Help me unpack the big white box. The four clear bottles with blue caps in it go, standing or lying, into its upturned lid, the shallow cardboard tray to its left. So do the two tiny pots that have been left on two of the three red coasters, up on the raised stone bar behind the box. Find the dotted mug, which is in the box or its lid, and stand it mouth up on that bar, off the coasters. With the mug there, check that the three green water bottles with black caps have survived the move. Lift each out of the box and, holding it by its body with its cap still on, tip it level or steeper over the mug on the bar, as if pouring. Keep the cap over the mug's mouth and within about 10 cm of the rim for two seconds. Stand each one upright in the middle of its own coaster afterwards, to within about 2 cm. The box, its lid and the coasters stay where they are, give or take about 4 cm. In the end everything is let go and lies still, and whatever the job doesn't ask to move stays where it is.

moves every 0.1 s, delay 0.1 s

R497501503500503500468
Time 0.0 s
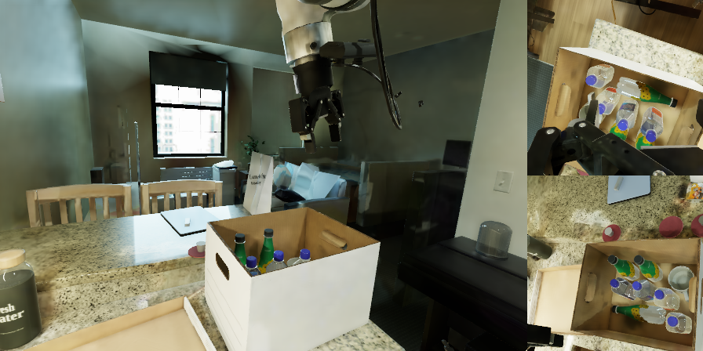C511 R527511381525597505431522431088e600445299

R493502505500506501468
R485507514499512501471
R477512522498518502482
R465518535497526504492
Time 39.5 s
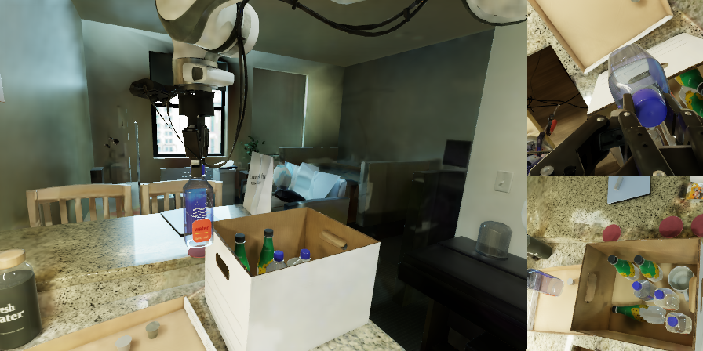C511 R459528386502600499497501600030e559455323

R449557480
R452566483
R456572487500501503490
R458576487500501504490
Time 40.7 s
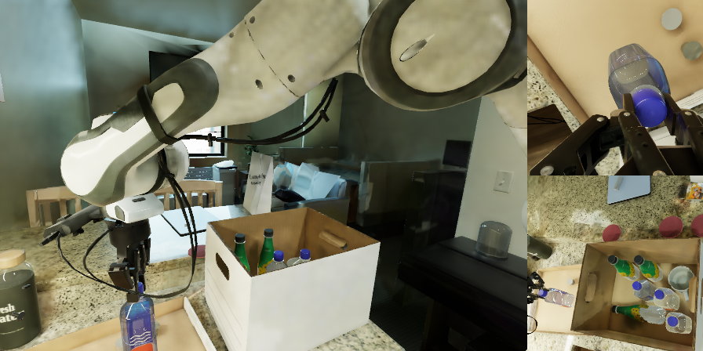C511 R433587367504600500492500600030e533478321

R482519504500502504490e488518496
R484514505500501504490
R485509506501500504490
R486507506501499504490
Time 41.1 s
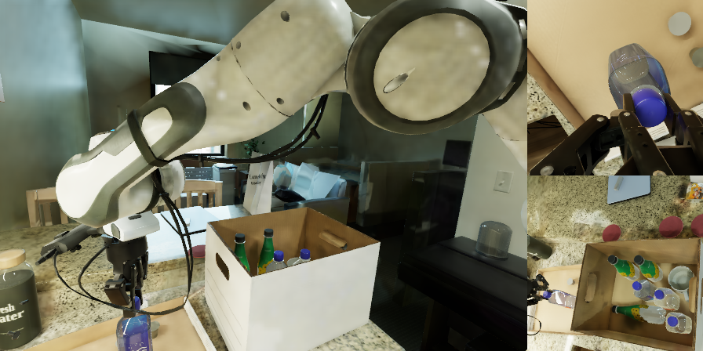C511 R432594366504600499494501600030e530482321

R487505506501499504490
R488504506501499504490
R488502506501499504490
R488501506501499504490
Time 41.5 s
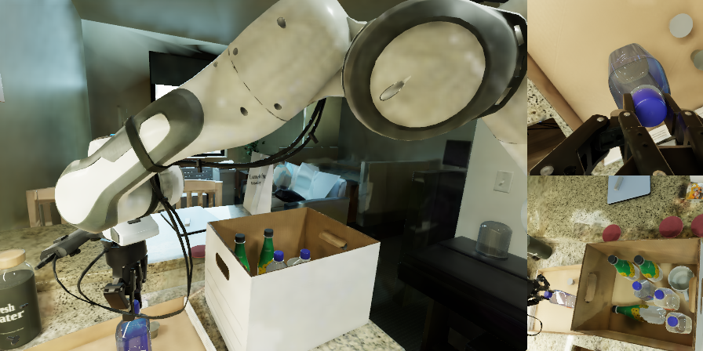C511 R431596366504600499494501600030e529483320

R489500506500500504490
R489500506500500504490
R491501506501500503490e496506496
R493501504e496506496
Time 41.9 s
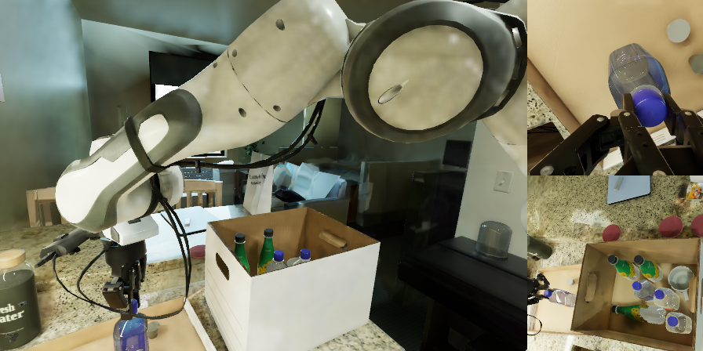C511 R430596367502600499494501600030e529484320

R496501502
R498501500
hold
hold
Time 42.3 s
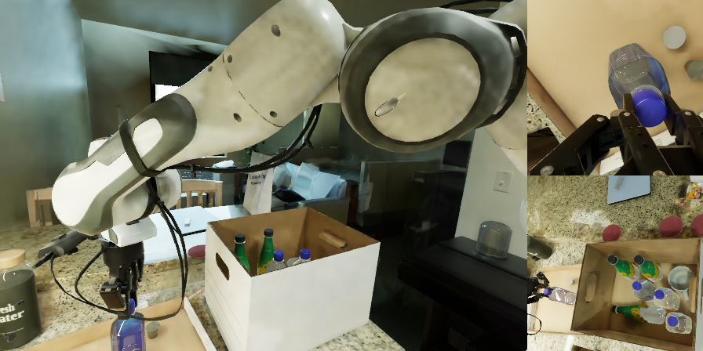C511 R428596367500600500493500600030e528485319

hold
hold
hold
hold
